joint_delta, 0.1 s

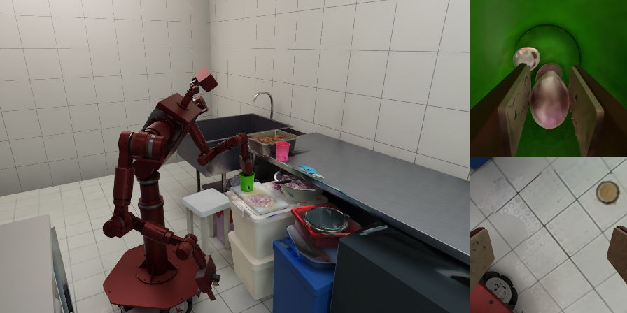R joints 118 -76 -86 -77 19 53 -9, 429 -398 -139, 33 2 -94, 0 -100 -3, 74. L joints 30 88 -59 -100 -13 118 -55, 513 336 90, 8 3 -100, 34 -94 0, 22. Base. Head 32 58. Camera 651 -1479 908, -11 93 -34, 99 12 0

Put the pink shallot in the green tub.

L510497503511504480502499 B500500500 E499500
